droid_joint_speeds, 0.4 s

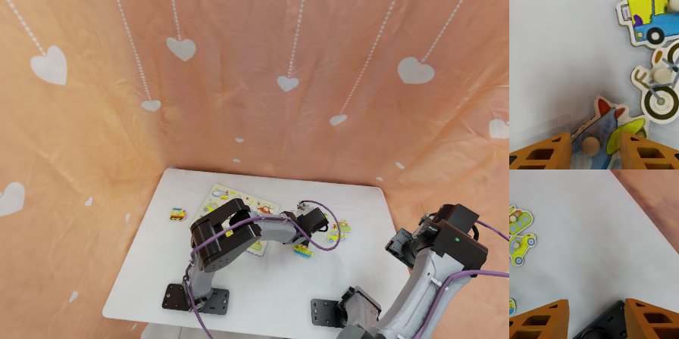R joints -40 52 64 -81 0 0, 128 -337 210, 27 -23 -93, -65 -76 0, 33. L joints -58 107 61 -19 -18 -34, 257 -89 23, 48 -18 -86, -35 -94 0, 28. Camera -109 62 811, 63 3 -78, 9 -100 3

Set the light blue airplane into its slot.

[0.00, 0.00, 0.00, 0.00, 0.00, 0.00, 0.64, 0.00, 0.00, 0.00, 0.00, 0.00, 0.00, 0.71]
